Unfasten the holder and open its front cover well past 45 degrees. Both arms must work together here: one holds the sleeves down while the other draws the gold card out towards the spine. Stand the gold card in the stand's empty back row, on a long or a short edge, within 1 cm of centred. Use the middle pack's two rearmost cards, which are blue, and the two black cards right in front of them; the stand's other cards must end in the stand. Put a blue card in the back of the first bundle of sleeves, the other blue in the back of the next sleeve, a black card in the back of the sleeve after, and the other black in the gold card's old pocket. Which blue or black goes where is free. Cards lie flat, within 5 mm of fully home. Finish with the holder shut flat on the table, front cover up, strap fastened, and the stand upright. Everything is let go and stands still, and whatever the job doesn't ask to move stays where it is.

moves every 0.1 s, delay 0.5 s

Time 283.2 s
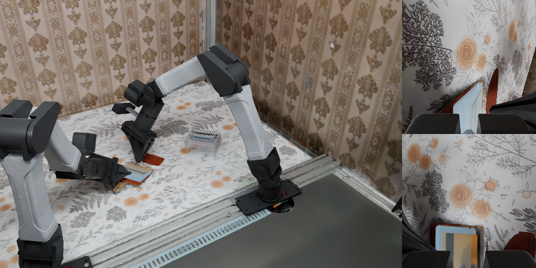C533 R452682489451584477536543583007 L448683477531560573524420555000

L499497496
L499495496
L500490498
L500486499
L500482501
L501479505504500499500
L502479509504500499500
L503480511504500499500
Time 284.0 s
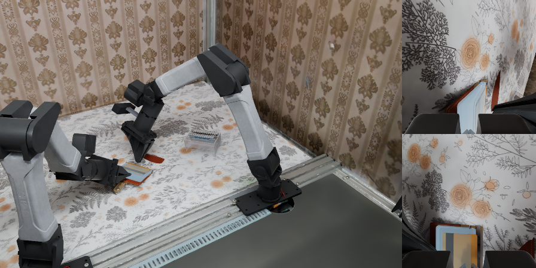C533 R452682489451584477536543583007 L448684476531561573524421556000

L504480514505500499500
L505478518506500499500
L504481518505499499500
L503484517504499499500
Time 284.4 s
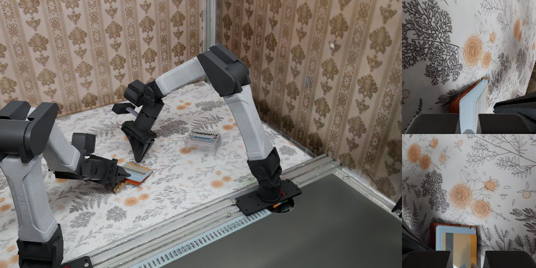C533 R452682489451584477536543583007 L448683474531563571524422558000

L501490514503499499500
L500493512503499500500
L500493511503499500500
L500490512504499500500
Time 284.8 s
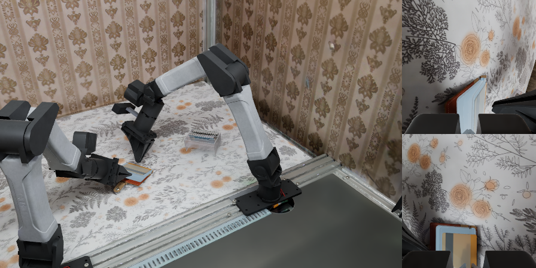C533 R452682489451584477536543583007 L448683475532563571524422558000

L500491511503499500500
L500493510503499500500
L500494510503499500500
L500496509503499500500
